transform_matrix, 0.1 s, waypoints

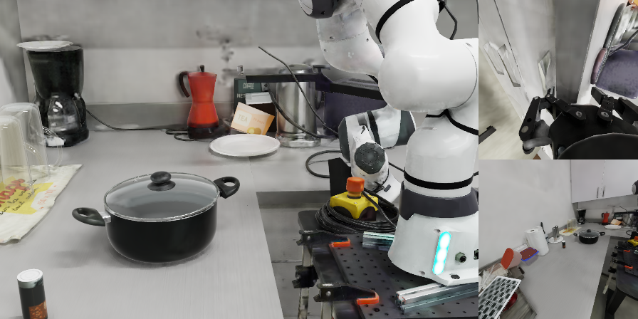R -59 -578 -27, -23 -79 -57, -1 -59 81, 88. Camera 392 891 577, -5 -95 -32, -100 6 0
matrix: 0.973 -0.006 -0.232 -0.059 -0.191 -0.588 -0.786 -0.578 -0.132 0.809 -0.573 -0.027; gripper: 0.088

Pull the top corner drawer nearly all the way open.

matrix: 0.970 -0.003 -0.244 -0.060 -0.191 -0.630 -0.753 -0.542 -0.151 0.777 -0.612 -0.044
